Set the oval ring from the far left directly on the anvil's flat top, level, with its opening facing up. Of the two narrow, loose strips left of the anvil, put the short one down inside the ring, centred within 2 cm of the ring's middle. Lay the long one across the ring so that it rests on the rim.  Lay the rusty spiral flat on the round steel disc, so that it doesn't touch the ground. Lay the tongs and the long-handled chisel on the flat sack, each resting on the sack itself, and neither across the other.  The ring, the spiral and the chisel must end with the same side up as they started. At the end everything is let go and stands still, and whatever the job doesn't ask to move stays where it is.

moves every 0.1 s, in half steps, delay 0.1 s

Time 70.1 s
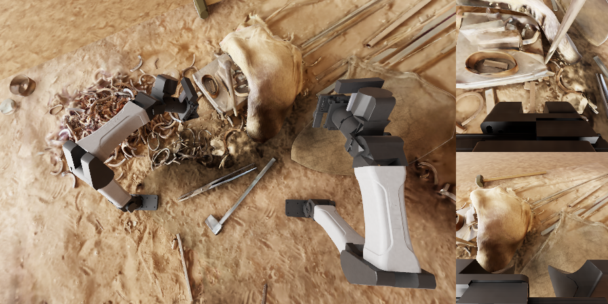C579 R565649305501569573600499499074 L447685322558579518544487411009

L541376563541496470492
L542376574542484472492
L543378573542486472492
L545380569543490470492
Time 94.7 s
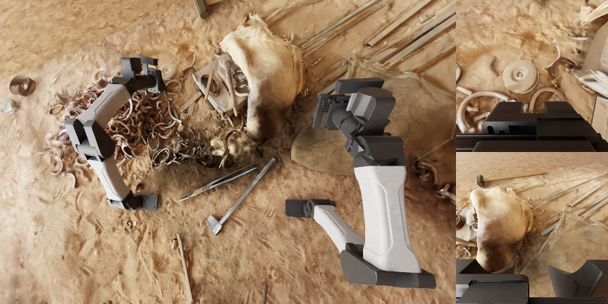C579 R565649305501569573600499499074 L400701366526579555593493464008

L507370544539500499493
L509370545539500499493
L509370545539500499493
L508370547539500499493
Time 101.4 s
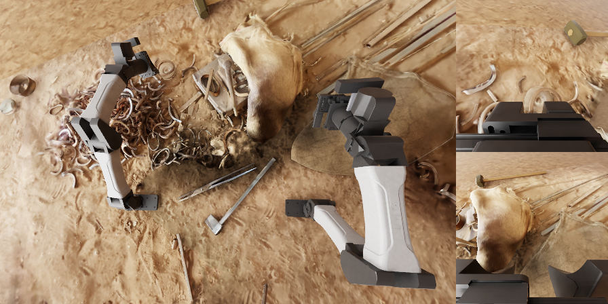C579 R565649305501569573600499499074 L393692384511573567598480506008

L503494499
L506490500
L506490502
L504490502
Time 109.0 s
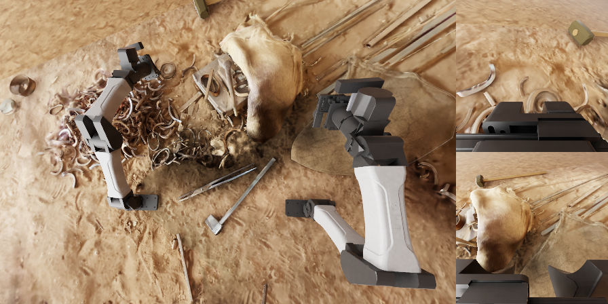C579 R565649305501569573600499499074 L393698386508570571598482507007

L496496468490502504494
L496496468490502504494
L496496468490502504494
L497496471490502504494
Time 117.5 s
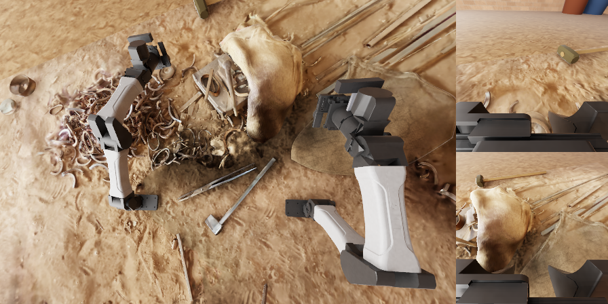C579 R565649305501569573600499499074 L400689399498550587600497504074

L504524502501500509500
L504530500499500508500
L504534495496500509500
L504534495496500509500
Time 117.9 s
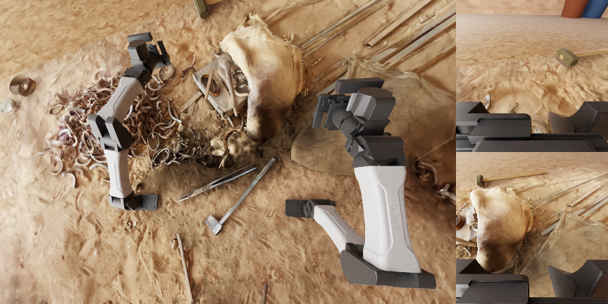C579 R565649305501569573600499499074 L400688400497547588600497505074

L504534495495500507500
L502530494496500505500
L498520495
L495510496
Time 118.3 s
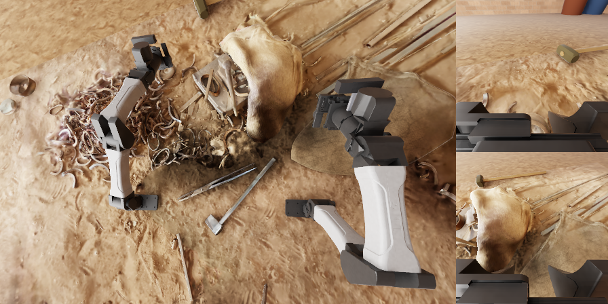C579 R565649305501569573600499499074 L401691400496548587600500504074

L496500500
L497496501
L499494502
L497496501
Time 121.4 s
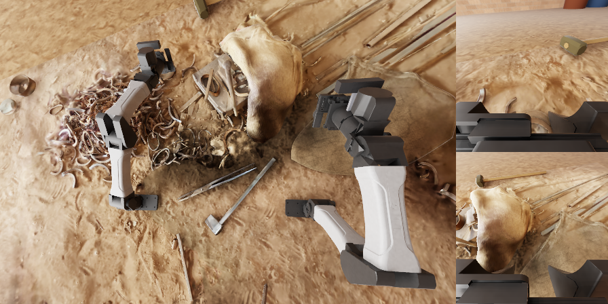C579 R565649305501569573600499499074 L400699400494549587600504505074

L504520500
L504520500
L504520500
L504520500
L505518498
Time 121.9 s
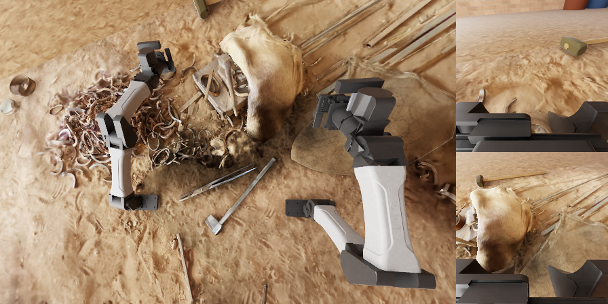C579 R565649305501569573600499499074 L400699401494548587600504505074

L504516495
L502514494
L500514494
L500514494
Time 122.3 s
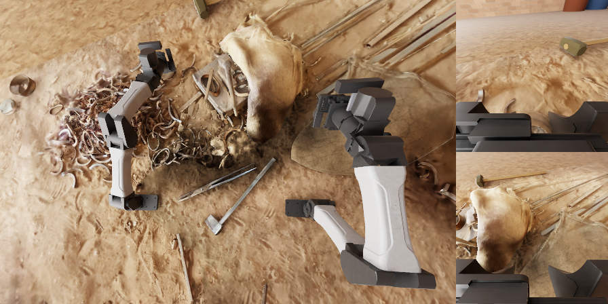C579 R565649305501569573600499499074 L401700401493547588600505505074

L500512494
L499512491
L499512491
L499512491
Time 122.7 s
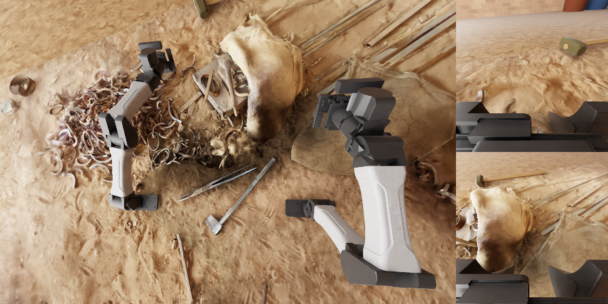C579 R565649305501569573600499499074 L401700401493547588600505505074

L499512493
L499512493
L499510493
L499510493
L499510493
L499510493
L499510493
L499510493
L499510493
L502510490495500496500
L504510486496500494500
L506512481495500491500
L509514478494500489500
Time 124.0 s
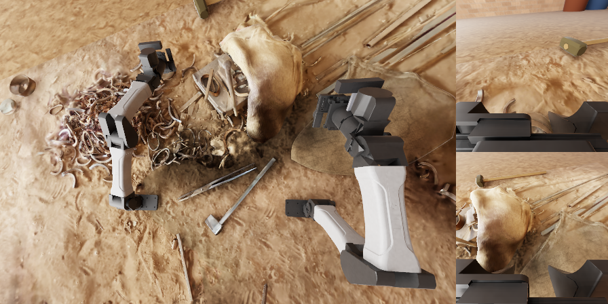C579 R565649305501569573600499499074 L401700401493547588600504505074

L512512472493500491500
L511512468492502494500
L515512465491502496500
L518512462489502495500
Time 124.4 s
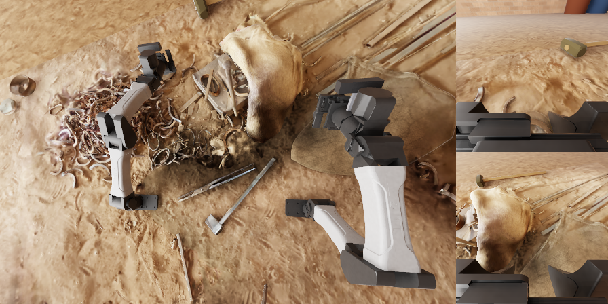C579 R565649305501569573600499499074 L401700400493547588600502507074

L518512468489502495500
L521512465489502495500
L524512464489502495500
L525514463489504495500
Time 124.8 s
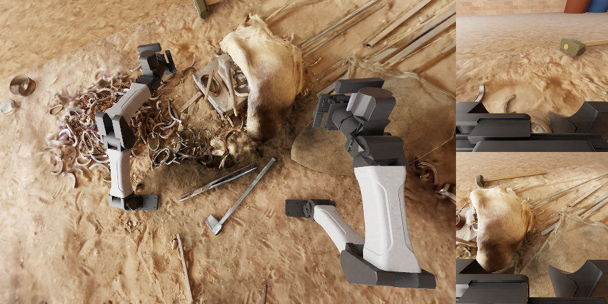C579 R565649305501569573600499499074 L401700398493547588600502507074

L527514462489504495500
L528514460489504495500
L527514462489502495500
L527514468489502495500
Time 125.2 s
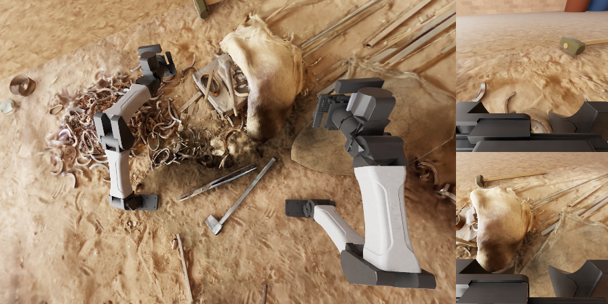C579 R565649305501569573600499499074 L401700396493548588600502507074

L525514472491502496500
L525514472491504496500
L525514472490504493500
L525514472490504493500
L525514472492504494500
L525514472491504496500
L525514472491504496500
L524514473489504495500
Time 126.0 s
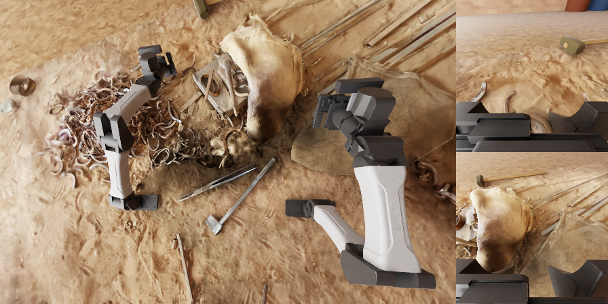C579 R565649305501569573600499499074 L402700396492548587600503507074

L524514473489504495500
L528514469489504495500
L534514466489504495500
L537514464489504495500
L541514459487504495500
L545514456487504495500
L547514457488506493500
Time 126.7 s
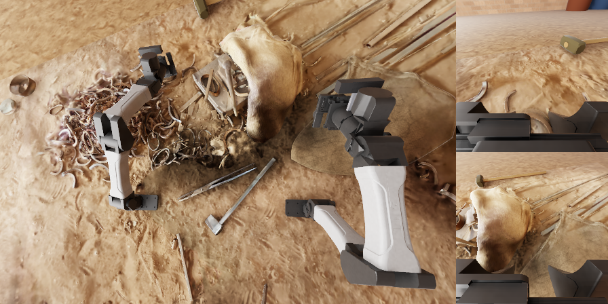C579 R565649305501569573600499499074 L402700395491548587600503508074

L545516460488506493500
L543516464489506491500
L542516468489506491500
L542516468489506491500
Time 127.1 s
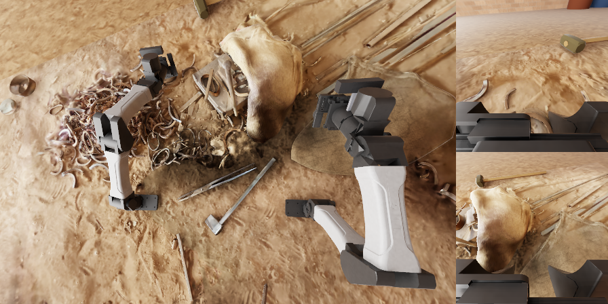C579 R565649305501569573600499499074 L403700394490549587600504509074

L542516468489506491500
L542516468489508491500
L541514470489508491500
L541514470489508491500
L545514465489508491500
L547514461489508491500
L549514456489508491500
L550514454489508491500
L548516457489508491500
L545516465489508491500
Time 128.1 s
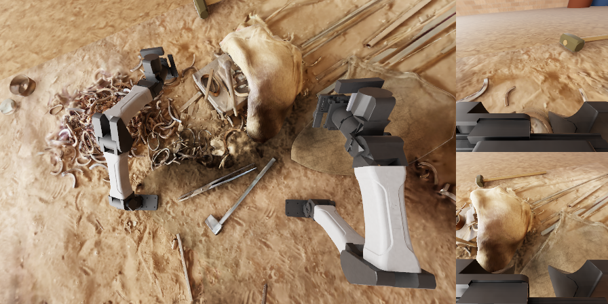C579 R565649305501569573600499499074 L403699392490550586599505509074

L542516468489508489500
L542516468489508489500
L542518468489508489500
L542518468489508489500
L542518468489508489500
L544516469489508489500
L527508481493504491500
L511500494498502490500
L506490500500502489500
L504480506504502491500
L503466508506502492500
L504450510508502491500
L504434510508502491500
L504416510510502491500
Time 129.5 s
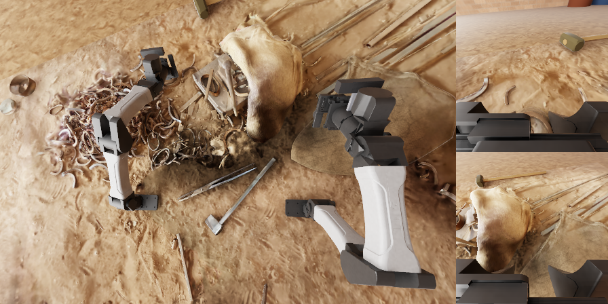C579 R565649305501569573600499499074 L404699391490550586599505509074

L502398510511502489500
L502378512513502490500
L502358510515502489500
L500338511515502489500
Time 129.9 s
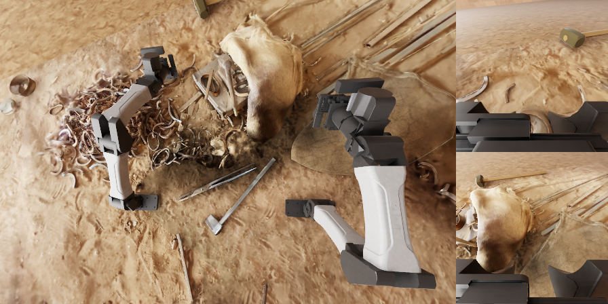C579 R565649305501569573600499499074 L404699390490555583600506508074

L501342518522502490500
L500346526527502488500
L503352534534500486500
L506352542539500486500
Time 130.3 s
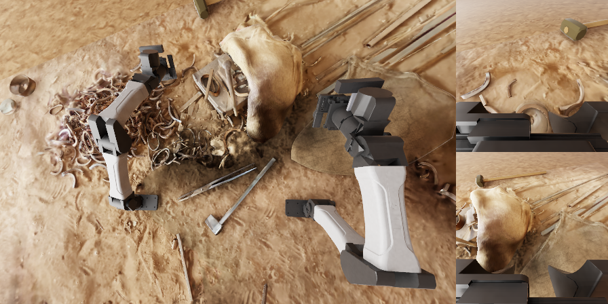C579 R565649305501569573600499499074 L404697386490562578599508506074

L507350544541500485500
L505350544539500484500
L507356544539500486500
L505358535534500486500
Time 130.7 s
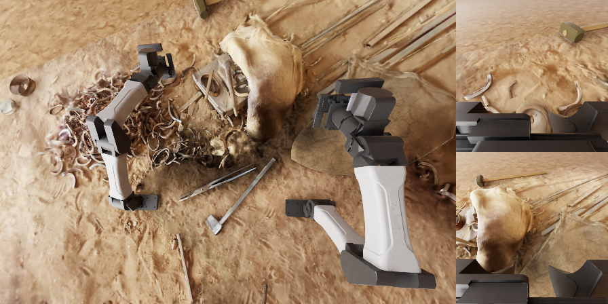C579 R565649305501569573600499499074 L404693386491560579600507506074

L499376523524500489500
L490408502510500491500
L485440483498500495500
L481478464488500497500
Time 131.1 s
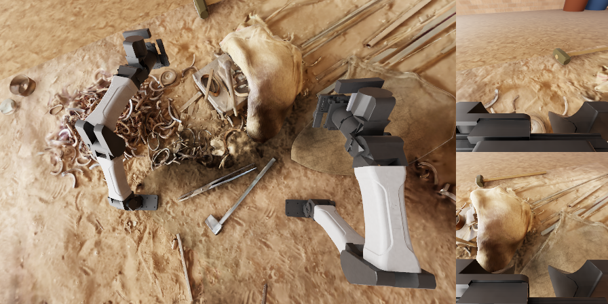C579 R565649305501569573600499499074 L404674389494552585600502506074

L479498452486502498500
L479510448486502498500
L478522443486502498500
L478528445486502498495
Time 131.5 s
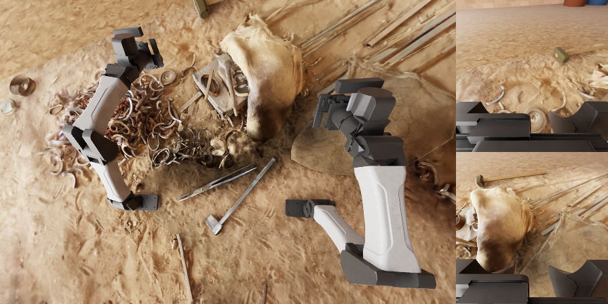C579 R565649305501569573600499499074 L401669382495556582600502504074

L480532446486504498495
L479530448486504498500
L479526448486504498500
L478524449487504499500
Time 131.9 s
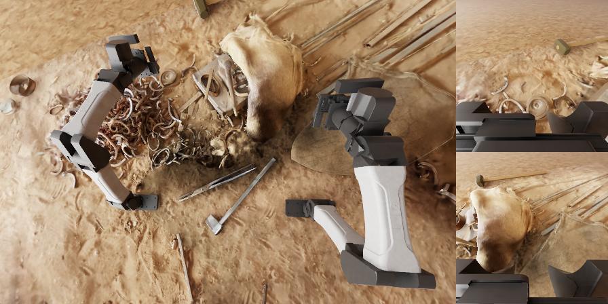C579 R565649305501569573600499499074 L398670373497562578600501503068

L479524448487504499500
L480526446487506501495
L481528448487506501495
L485528463488504502500
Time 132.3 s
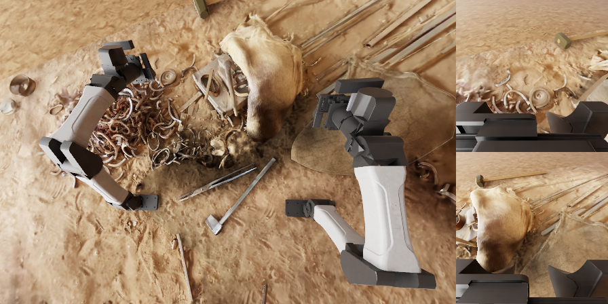C579 R565649305501569573600499499074 L395670365499567575600500502063

L485528468490504502500
L486530470490504502500
L485532468490504502500
L486528472492504503500
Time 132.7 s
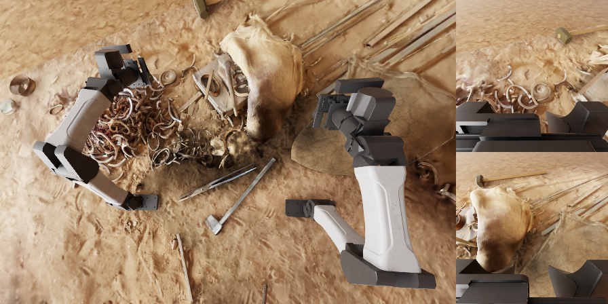C579 R565649305501569573600499499074 L393670361500569572600499501063

L489526480495504502500
L491524481495504502500
L491526481493504501500
L490526478492504503500
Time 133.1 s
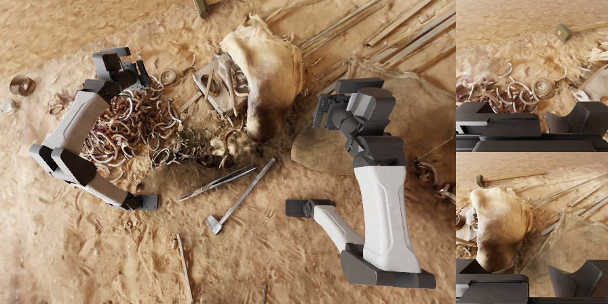C579 R565649305501569573600499499074 L392670358501571571600499499063

L490526478492502503500
L490526483495502502500
L492526488
L494526493
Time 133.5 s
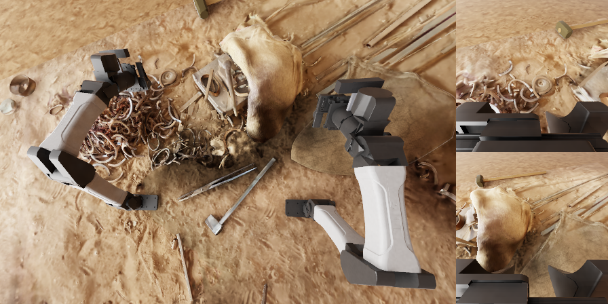C579 R565649305501569573600499499074 L391670356501572569600499499063

L495526496
L495526496
L496522498
L498508506
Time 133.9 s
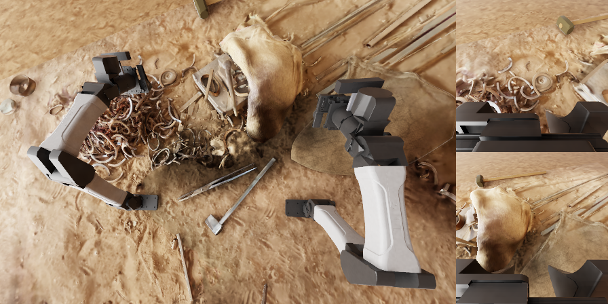C579 R565649305501569573600499499074 L390673354501574567600500498063

L500498511
L501494513
L501496509
L500500504
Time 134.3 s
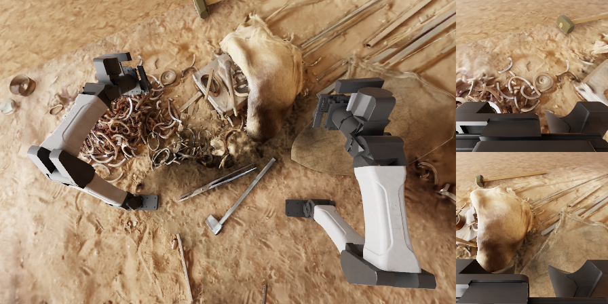C579 R565649305501569573600499499074 L390673354501573568600500498063

hold
hold
L501504498
L501504498
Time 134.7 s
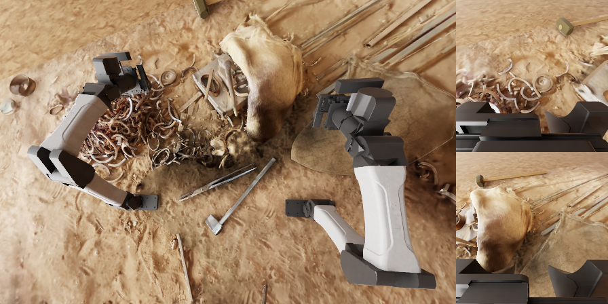C579 R565649305501569573600499499074 L390673355501573569600500498063

L501504498
L501504498
L501504498
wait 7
L501508498497508501494
L500514500497518501494
L502518501497526503494
L499524502497530503500
L501524503497534503494
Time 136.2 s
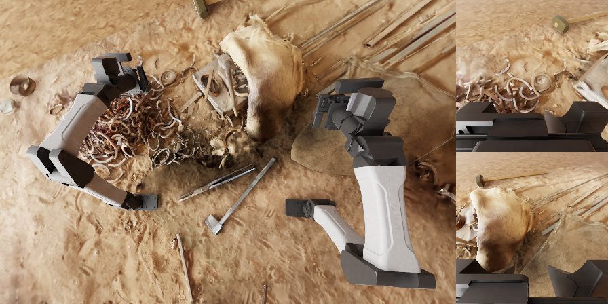C579 R565649305501569573600499499074 L390673355506573568600500491054

L505530504497536503500
L507532505497536503495
L506538507497536503500
L506542507495538502494
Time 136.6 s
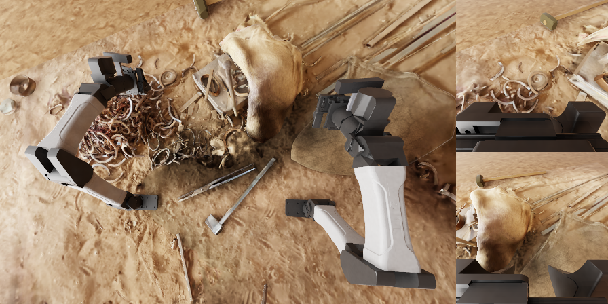C579 R565649305501569573600499499074 L390674354516573566597500476046

L506544507495538502500
L506540507495538502495
L508534508497536503500
L508528508497538503494
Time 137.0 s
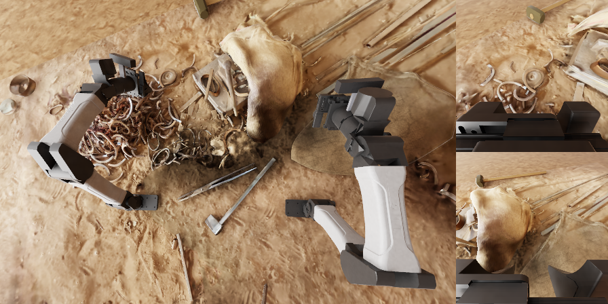C579 R565649305501569573600499499074 L390679354527575561592500460040

L507524509497538503500
L504520510497536501494
L503522508497536501500
L505524504495536502495
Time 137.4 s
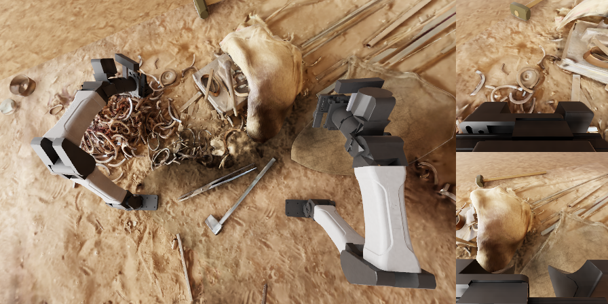C579 R565649305501569573600499499074 L391682355535575556585500447033

L505526504495536502500
L506528502495536502500
L504530500495534502500
L502532501495532502496
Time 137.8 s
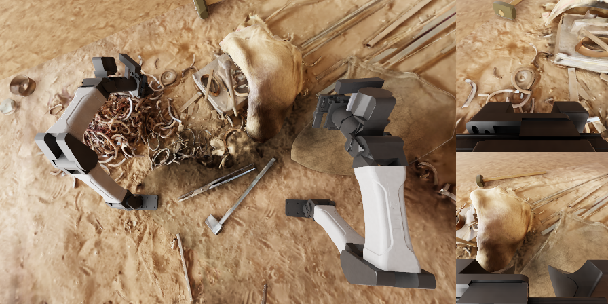C579 R565649305501569573600499499074 L391685355544576548574500432026

L504534502495530502500
L504538502496526500495
L504540502496522500500
L501538503496514500500
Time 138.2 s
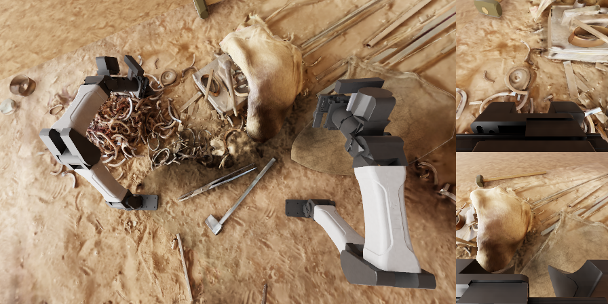C579 R565649305501569573600499499074 L392688355549577541565500424020

L500534504497510501500
L500530506
L501530509
L501536509
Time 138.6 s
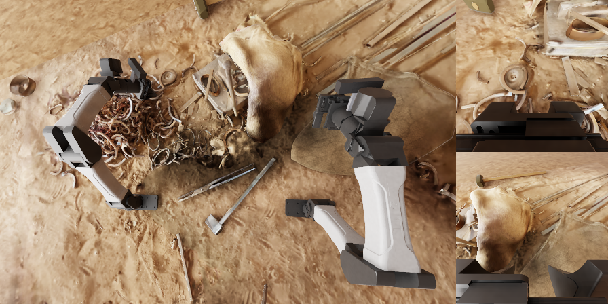C579 R565649305501569573600499499074 L392692355551577538560499420020

L501542509
L501538509
L500538506
L500540506
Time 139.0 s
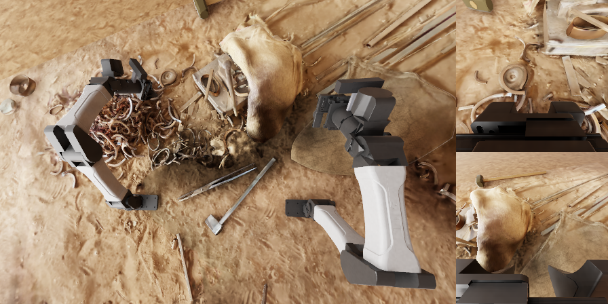C579 R565649305501569573600499499074 L392693355551577537560499420020

L498542506
L498544506
L497546507
L495546507
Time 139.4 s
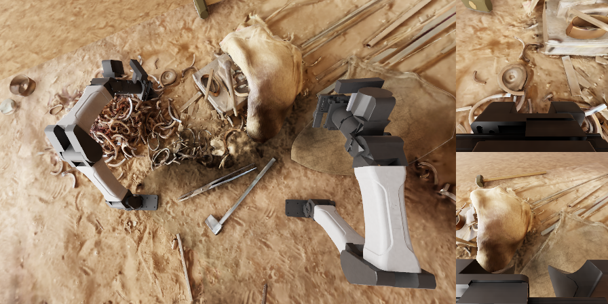C579 R565649305501569573600499499074 L393694355552577537560498420020

L495544507
L493544506
L493542506
L493540506
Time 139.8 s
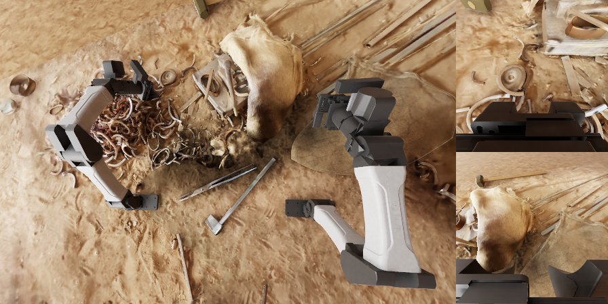C579 R565649305501569573600499499074 L393695355553576537559498420020

L492540508
L492540508
L491536507
L489526506
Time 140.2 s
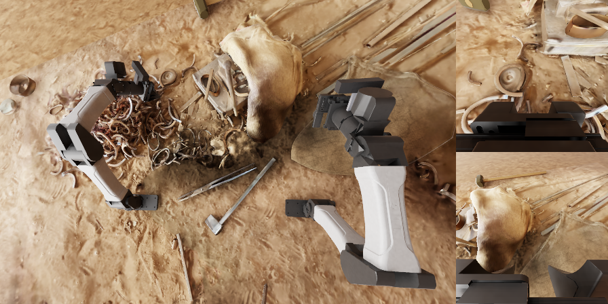C579 R565649305501569573600499499074 L394697355554576536559496419021

L486514507501498507500
L483510508501496507500
L483510508501496507500
L483502508501496507505
L483492508501496507505
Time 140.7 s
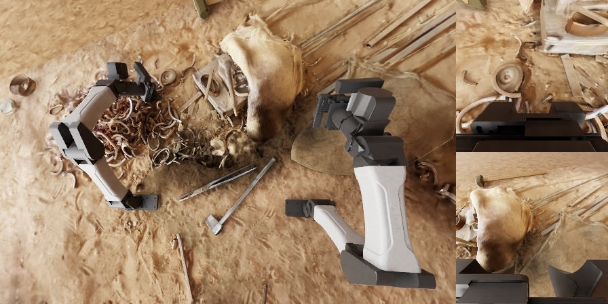C579 R565649305501569573600499499074 L395699355555576535558495419021

L484484506501496507500
L488470508
L491468507
L491466507
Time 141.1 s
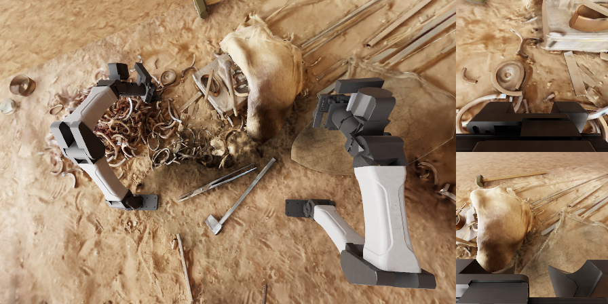C579 R565649305501569573600499499074 L394700355553577535559496419025

L491468507
L491468507
L491468507
L491466507
L492468508
L494474508
L494478508506498500500
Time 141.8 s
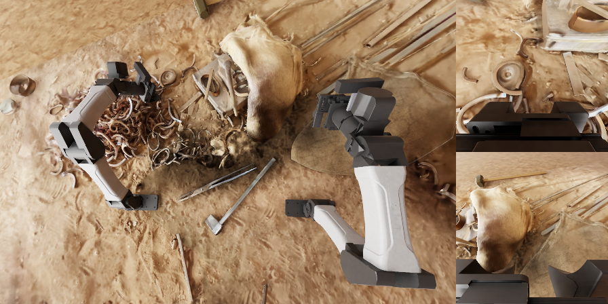C579 R565649305501569573600499499074 L393699354552578534559495419025

L494482508506498500500
L495484507
L495484507
L495484507
L497484507
L497486507
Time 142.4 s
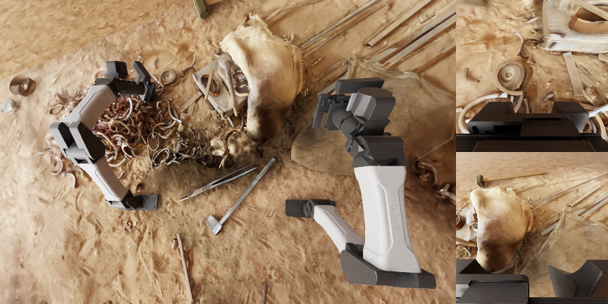C579 R565649305501569573600499499074 L393698355552578534559496420025

L498486506
L500490504
L503496503
L504502500
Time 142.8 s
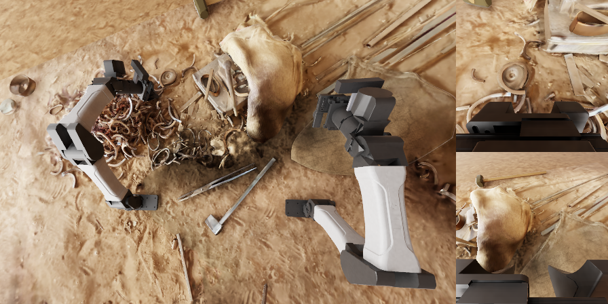C579 R565649305501569573600499499074 L392696355551578537560498420025

L505506498
L505506498
L504506500
L504506500
L503506499
L503506499
L504506500
L504504502497498501500
L504504502
L504504502497496503500
L506502502497494503500
L506502502496494505500
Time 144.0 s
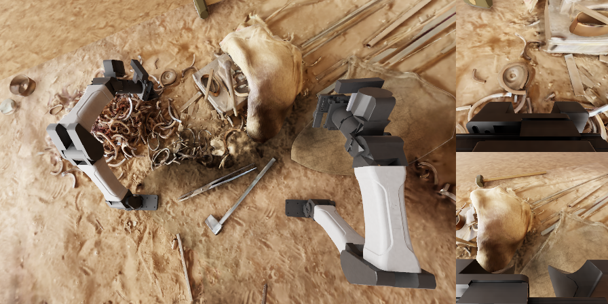C579 R565649305501569573600499499074 L392696356551578537561498421025

L503502503496492505500
L502500505496492505500
L504500506496492505500
L504498506496494505500
